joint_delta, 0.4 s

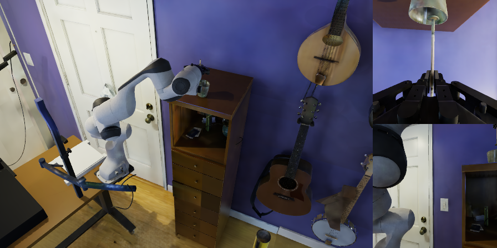R joints 37 -43 -71 -71 25 95 74, 434 304 193, -39 88 -25, -91 -40 0, 6. Camera 1174 -675 858, -49 58 -64, 77 64 -1

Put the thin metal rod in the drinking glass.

R538512491502503529504494
